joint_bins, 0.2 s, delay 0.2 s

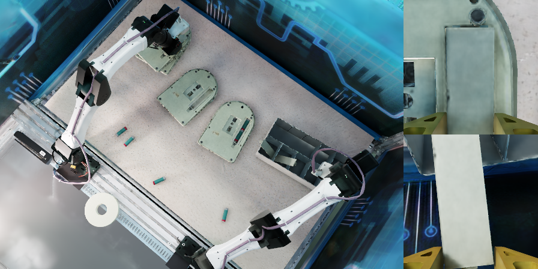R joints -18 140 147 -78 23 -113, 487 -532 163, 17 -46 -87, 99 6 16, 29. L joints -2 139 130 -59 3 5, 560 275 88, 37 -5 -93, -13 -99 0, 28. Camera 138 -195 1281, 17 13 -98, 62 -79 0

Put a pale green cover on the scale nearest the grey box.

128 123 122 132 127 128 67 128 128 128 128 128 128 67
